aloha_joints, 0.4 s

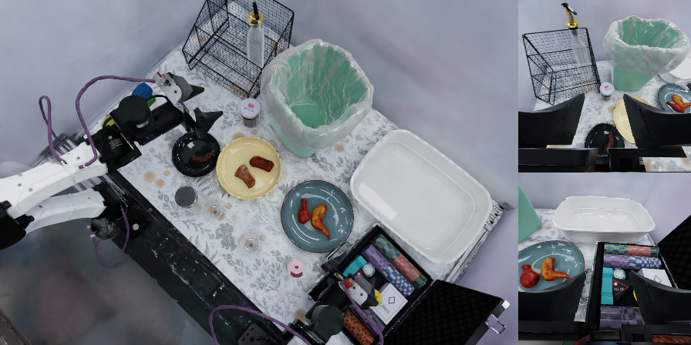R joints 1 81 4 69 5 -5, 327 -319 89, 98 -8 -16, -7 -99 11, 91. L joints -10 63 40 14 2 -1, 377 235 251, 97 -19 -15, -20 -98 1, 77. Camera 188 -95 963, 18 16 -97, 66 -75 0
[-0.167, 1.097, 0.705, 0.240, 0.038, -0.011, 0.84, 0.014, 1.420, 0.065, 1.200, 0.087, -0.080, 0.99]

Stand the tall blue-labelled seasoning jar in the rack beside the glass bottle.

[-0.238, 0.838, 0.567, 0.077, 0.114, 0.017, 0.85, 0.014, 1.420, 0.065, 1.200, 0.087, -0.080, 0.99]
